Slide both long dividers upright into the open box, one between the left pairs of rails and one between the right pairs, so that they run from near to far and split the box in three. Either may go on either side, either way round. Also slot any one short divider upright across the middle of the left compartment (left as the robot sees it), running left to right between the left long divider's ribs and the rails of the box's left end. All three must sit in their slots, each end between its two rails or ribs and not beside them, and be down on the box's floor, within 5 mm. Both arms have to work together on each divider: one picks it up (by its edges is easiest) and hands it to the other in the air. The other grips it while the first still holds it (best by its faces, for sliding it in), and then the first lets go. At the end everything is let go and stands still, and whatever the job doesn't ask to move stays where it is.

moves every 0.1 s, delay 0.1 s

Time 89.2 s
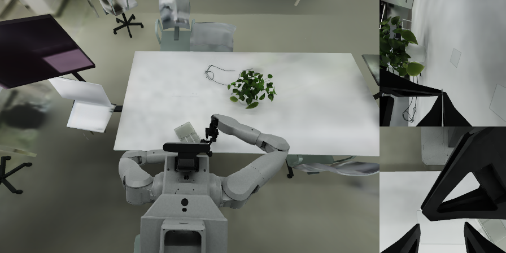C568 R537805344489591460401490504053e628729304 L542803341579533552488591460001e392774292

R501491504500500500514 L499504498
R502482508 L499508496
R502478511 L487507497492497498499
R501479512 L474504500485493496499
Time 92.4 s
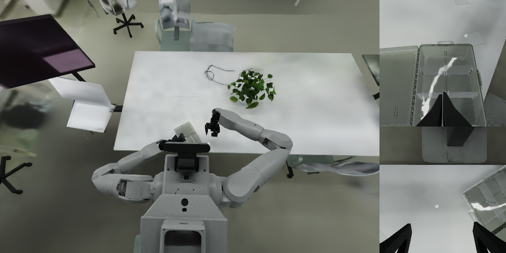C568 R538793350489591460401490504067e628721307 L488805344571561537546500411001e360759262

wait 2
L501504500
L503507500500499500499
L504508499
L506507497500499500499
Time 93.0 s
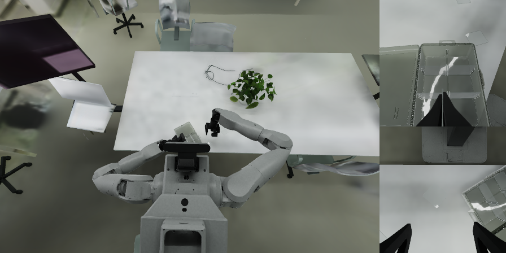C568 R538793350489591460401490504067e628721307 L489807344570561538548500412001e361760262

L504504498
L503504498
L503505497
L502505498500499500499
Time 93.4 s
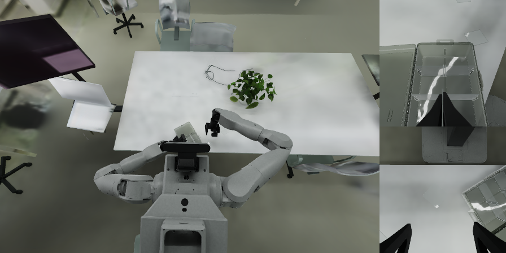C568 R538793350489591460401490504067e628721307 L490808343570561539548501412001e362762261

L502503498
L501501499
hold
hold
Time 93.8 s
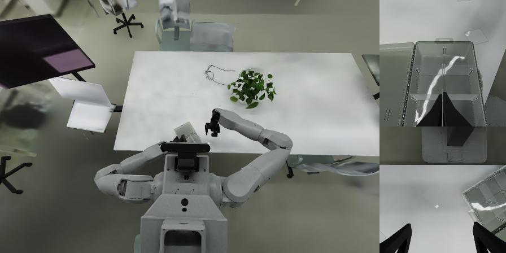C568 R538793350489591460401490504067e628721307 L490809343569561539549500413001e363762261

L501501499
L502502499
L502503499
L501504499
L500504499
L500505499
L500505500499499500499
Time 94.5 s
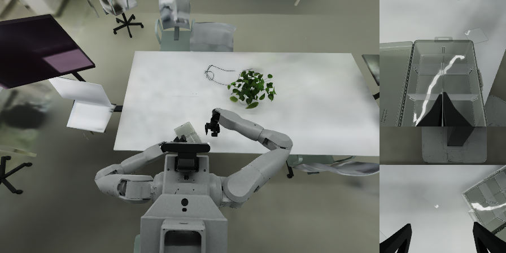C568 R538793350489591460401490504067e628721307 L490811343569560539549500413001e363763261

L501506500
L501507500
L501508500500499500499
L501505499
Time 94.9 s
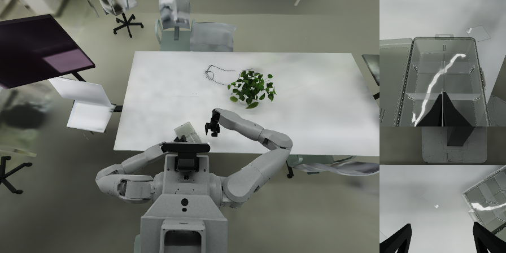C568 R538793350489591460401490504067e628721307 L490813343569561540550500413001e364763260

L501502499
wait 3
L500501500
L500502500
L500503500
L500503500500499500499
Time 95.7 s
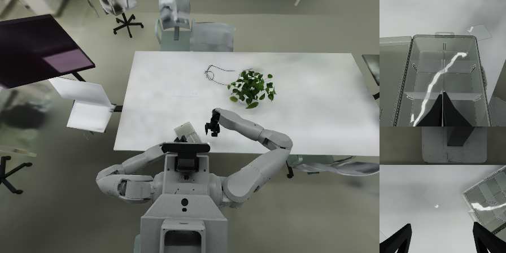C568 R538793350489591460401490504067e628721307 L490814343569561540550500413001e364764260

L501504500
L501505499
L500504499
L500503499
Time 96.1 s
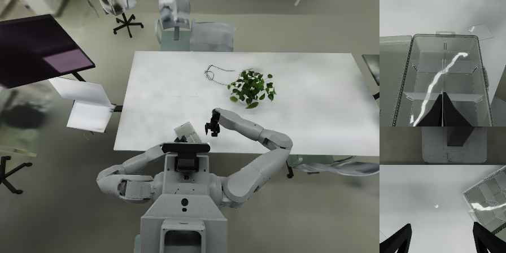C568 R538793350489591460401490504067e628721307 L491815343569560541551500414001e365765260

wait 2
L500503499
L500506499
L500509499
L500509499
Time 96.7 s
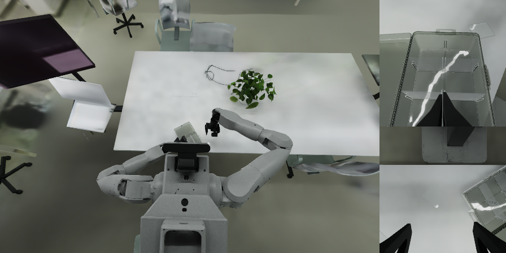C568 R538793350489591460401490504067e628721307 L490818343568561541551500414001e365765259

L500509499
L500508499
L500508499
L500507499
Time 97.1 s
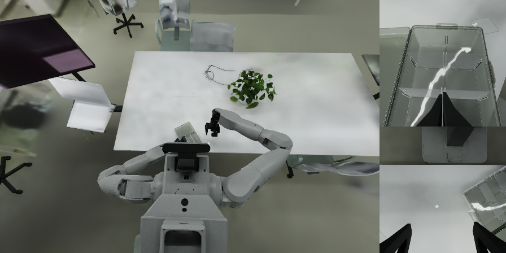C568 R538793350489591460401490504067e628721307 L490820343568561541551501414001e366766259

L500507499
L500506499
L500504499
L500503499
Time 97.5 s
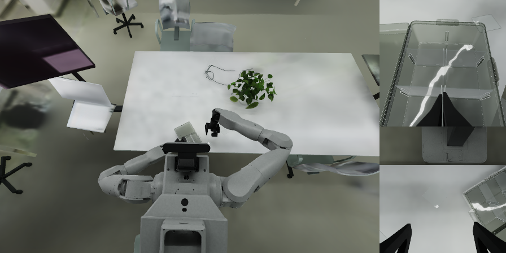C568 R538793350489591460401490504067e628721307 L490822344568560542551501414001e366766259

L499502499
L499502499
L499503499
L499503499
L499502499
L499502499
L500502499
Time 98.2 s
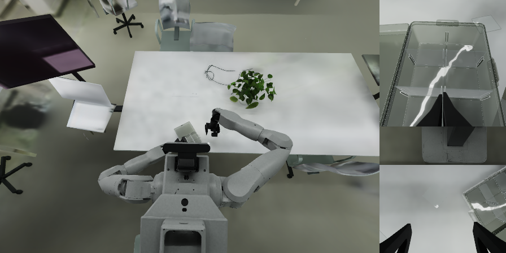C568 R538793350489591460401490504067e628721307 L490822344568560542551501414001e366766259

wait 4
L500500500
hold
hold
hold
L500499500500500500525
L500499500500500500525
L499480501500500500519
L497462502
L494447502
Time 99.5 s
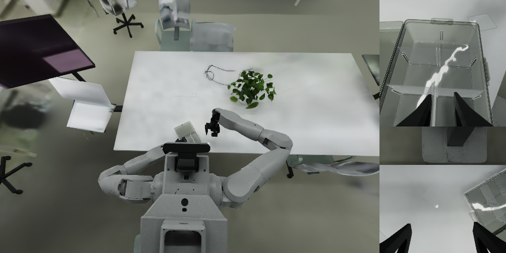C568 R538793350489591460401490504067e628721307 L491818341568562538550498414024e365765259

L490443504503500499500
L492465503
L498483502
L501494503
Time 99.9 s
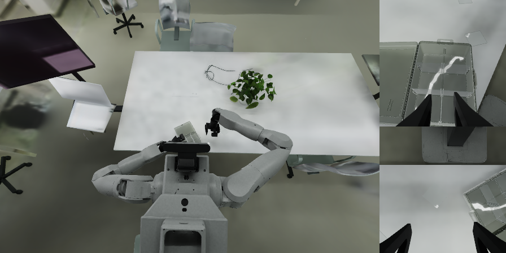C568 R538793350489591460401490504067e628721307 L487805343568561540551500414024e360760260

L503494501
L503493502
L502494502
L502495502
L501496501
L501497501
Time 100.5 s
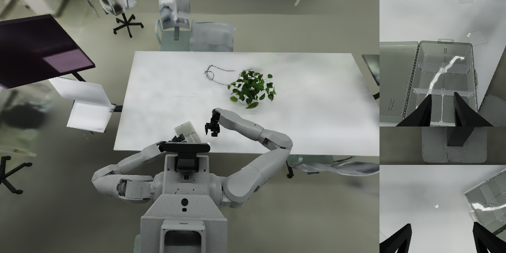C568 R538793350489591460401490504067e628721307 L487805342568561540551500414024e360760260

L500498501
hold
hold
hold
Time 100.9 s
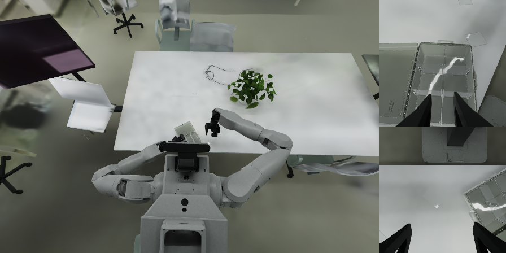C568 R538793350489591460401490504067e628721307 L487804342568561540551500414024e360760260

hold
hold
hold
hold
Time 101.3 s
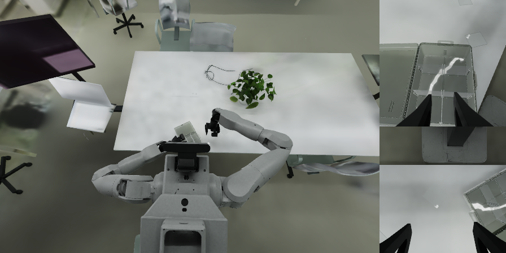C568 R538793350489591460401490504067e628721307 L487804342569561540551500414024e360760260

hold
hold
hold
hold
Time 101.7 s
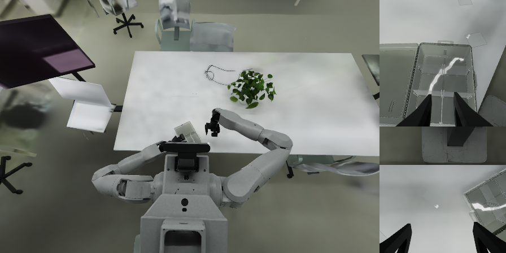C568 R538793350489591460401490504067e628721307 L487804342569561540551500414024e360760260

done
